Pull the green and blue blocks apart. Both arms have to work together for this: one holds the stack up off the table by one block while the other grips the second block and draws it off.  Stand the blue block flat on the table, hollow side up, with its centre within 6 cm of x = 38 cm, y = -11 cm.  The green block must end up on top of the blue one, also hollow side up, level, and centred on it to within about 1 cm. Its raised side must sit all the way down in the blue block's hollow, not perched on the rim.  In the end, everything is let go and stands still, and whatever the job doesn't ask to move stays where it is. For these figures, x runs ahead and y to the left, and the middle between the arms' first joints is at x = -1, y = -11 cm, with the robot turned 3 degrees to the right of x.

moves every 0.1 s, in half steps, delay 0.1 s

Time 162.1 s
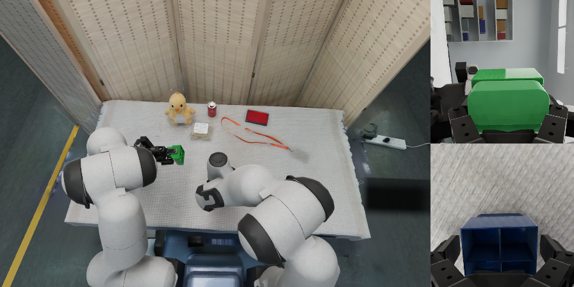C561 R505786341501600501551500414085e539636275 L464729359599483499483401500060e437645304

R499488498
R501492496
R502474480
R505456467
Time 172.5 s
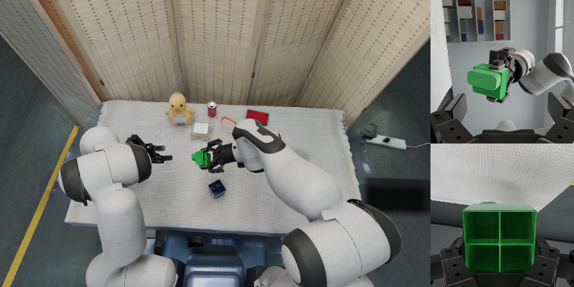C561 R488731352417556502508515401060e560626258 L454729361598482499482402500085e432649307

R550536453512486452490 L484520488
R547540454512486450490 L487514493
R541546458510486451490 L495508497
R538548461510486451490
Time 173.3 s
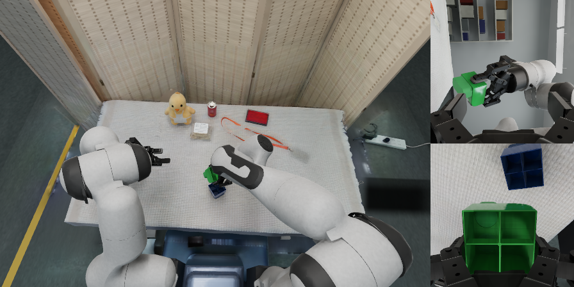C561 R499747341454589500533517407060e560625252 L451732360598483499483402500085e431651309

R521566485506484450490
R517568493504484453490
R513558502503488463490
R511554507502490466490
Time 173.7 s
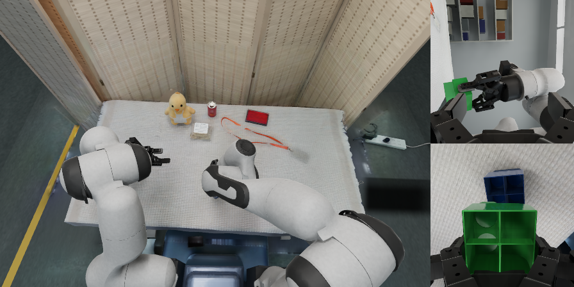C561 R501754337473596500543512411060e558625252 L451732360598483499483402500085e431651309

R512548513500490466490
R509542516501492468490
R503530518499496477490
R500526521500496481490
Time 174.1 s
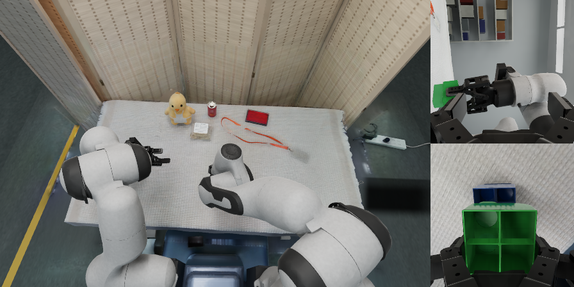C561 R502761336489599500551506414060e555626257 L451732360598483499483402500085e431651309

R502524520499496482490
R502524520499498482490
R501522518499498484490
R501524516498500486490
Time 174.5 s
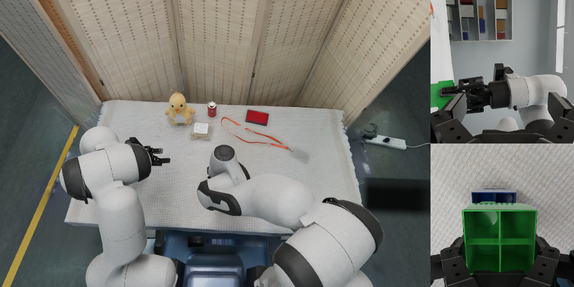C561 R502764336495600500553503415060e553627259 L451731360598483498483402500085e431651309

R501524516496502489490
R501518516497502490490
R501512518498502492490
R501508518500502492490
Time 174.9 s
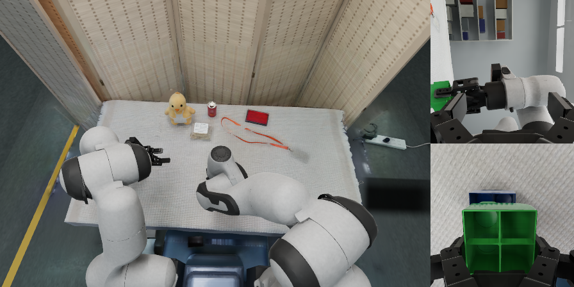C561 R502766336496600500554502416060e552628261 L451731360598483498483402500085e431650308

R501506518500502494490
R501506516500502494490
R501506516500502494490
R503506516498502494490
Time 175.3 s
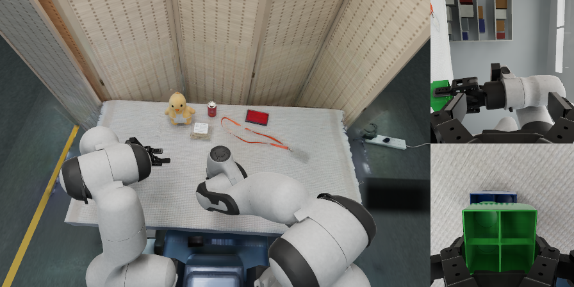C561 R502766337497600500554502416060e552628262 L451731359598482499482402500085e431650308

R504506511
R504504507
R504502505
hold
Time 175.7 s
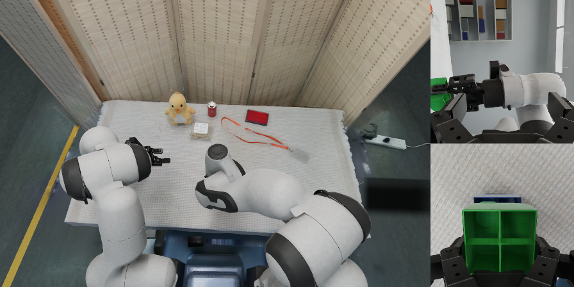C561 R502767338499600499553500415060e551629263 L451731359598482499482402500085e431650308

R503496497
R501496496
R501496496
R501496497
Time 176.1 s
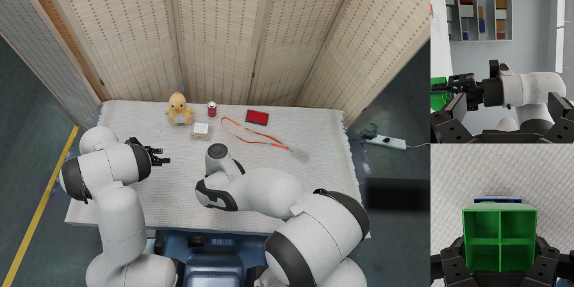C561 R502767339499600499553499415060e551629264 L451731359598483499483402500085e431650308

R501496497
R503496497
R503496497
R503496497
R503496497
R501496497
R501496497
R501496497
R503496497
R503498497
R503500497
R503500497
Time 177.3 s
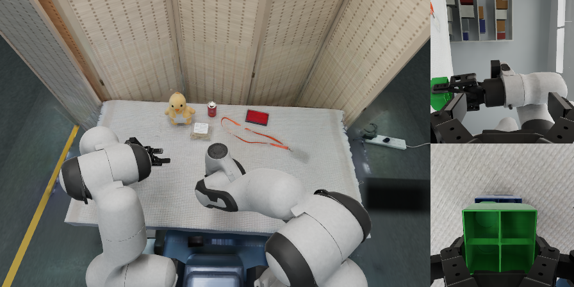C561 R502766339499600499553500415060e551629263 L451731359598483499483402500085e431650308

R501502497
hold
hold
hold
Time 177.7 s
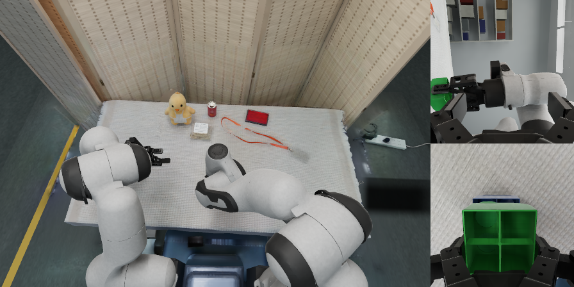C561 R502767338500600499553499415060e551629263 L451731359598483499483402500085e431650308

hold
R497506503503502501490
R497510505505502503490
R496512508506502505490
R497512505505502503490
R497510505
R497508505
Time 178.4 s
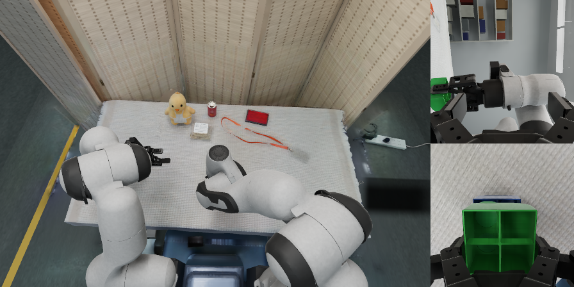C561 R503767338499600500553501415060e551629263 L451731359598483499483402500085e431650308

R495506506
R495506506
R495506506
R497506503
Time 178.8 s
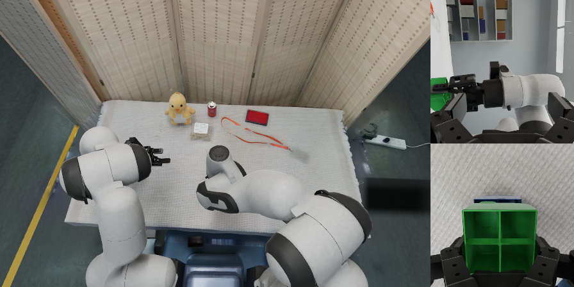C561 R502767338498600501552502415060e551629263 L451731359598483499483402500085e431650308

R499506503
R499506503
R499506503
R499506503
R499506503
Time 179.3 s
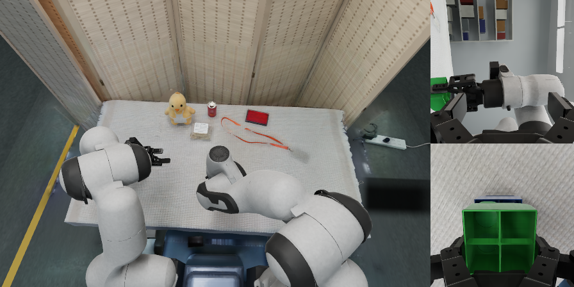C561 R502768338498600502552502415060e551629263 L451731359598483499483402500085e431650308

R499504503
hold
R497498503
R497498503
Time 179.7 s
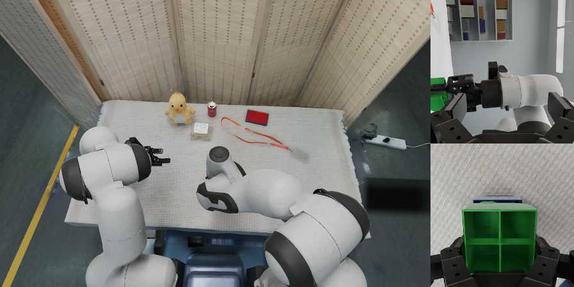C561 R502768339498600502552502415060e550629264 L451731359598483499483402500085e431650308

R497498503
R497498503
R497498503
hold
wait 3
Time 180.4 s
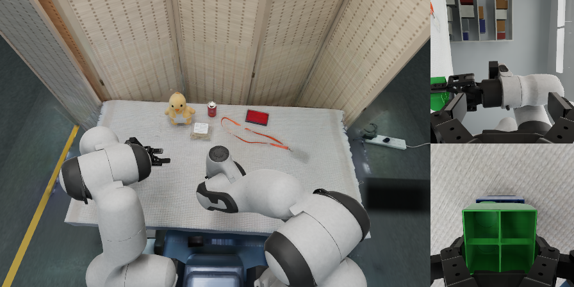C561 R502768339498600502552502415060e550629264 L451731359598483499483402500085e431650308

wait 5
R499506503
R497512505
R497518505
R497524505
R497526503
R497526503
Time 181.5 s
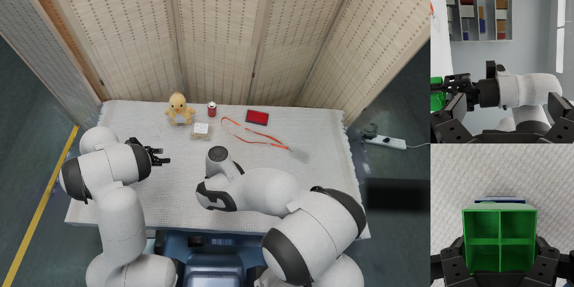C561 R502771339499600501552501415060e549630266 L451731359598483499483402500085e431650308

R499522503
R499520503
R498518501
R500516500
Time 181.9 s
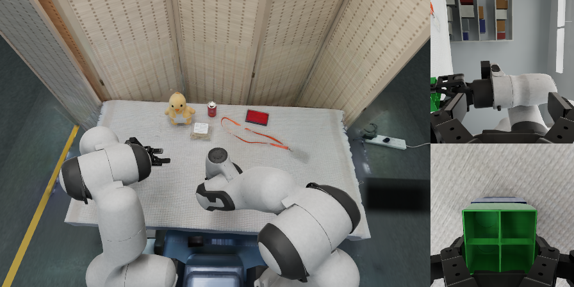C561 R502774339499600500552501415060e548631268 L451731359598483499483402500085e431650308

R500510500
R500506500
R500506500
R500506500
R500506500
R500506500
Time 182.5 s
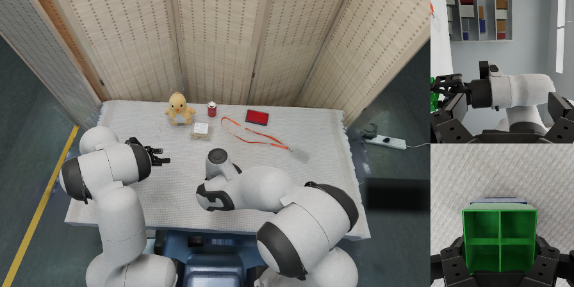C561 R502775339499600501552502415060e547631269 L451731359598483499483402500085e431650308

R501506497
R503506497
R503506495
R503506495
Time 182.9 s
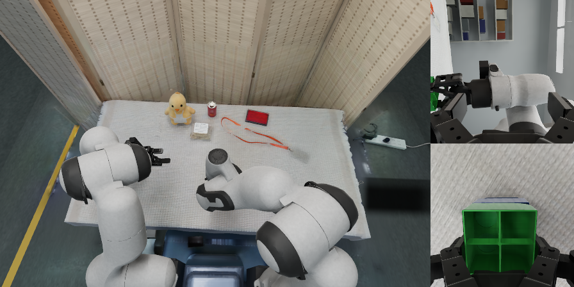C561 R501775340498600502552502415060e547631269 L451731359598483499483402500085e431650308

R503506495501500502525
R503506495501500502525
R503506495500500500525
R503506495500500500520
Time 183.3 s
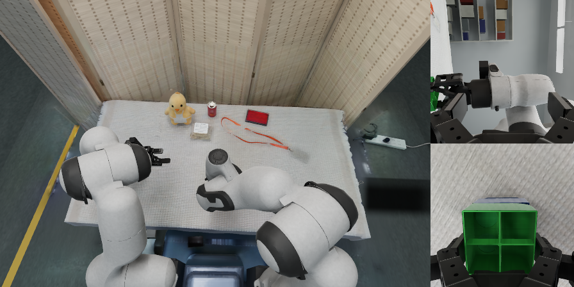C561 R501775340498600502552503415071e547632269 L451731359598483499483402500085e431650308

R503500495500500500508
R501496497
R501492497
R501492497
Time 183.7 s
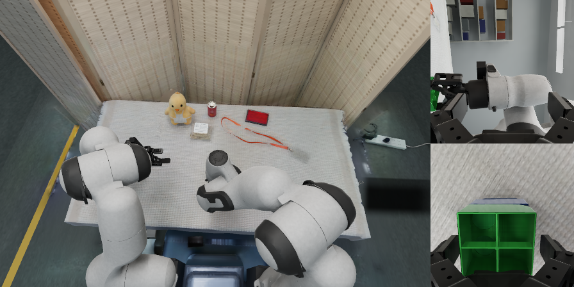C561 R502776339498600502552502415085e547632270 L451731359598483499483402500085e431650308

R501492497
R501492497
R501492497
R501492497
R507476489
R513460481
R513438481
R511422482
R507412487
